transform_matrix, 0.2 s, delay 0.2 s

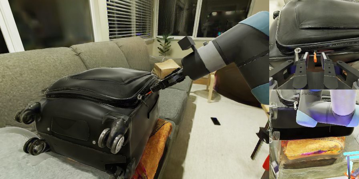R 722 -83 391, 80 4 -60, -2 -99 -10, 28. Camera 590 325 570, 43 -80 -40, -89 -46 -3
matrix: 0.602 -0.020 0.798 0.722 -0.092 -0.995 0.044 -0.083 0.793 -0.100 -0.601 0.391; gripper: 0.028

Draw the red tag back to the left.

matrix: 0.606 -0.022 0.795 0.677 -0.094 -0.995 0.044 -0.085 0.790 -0.102 -0.605 0.425
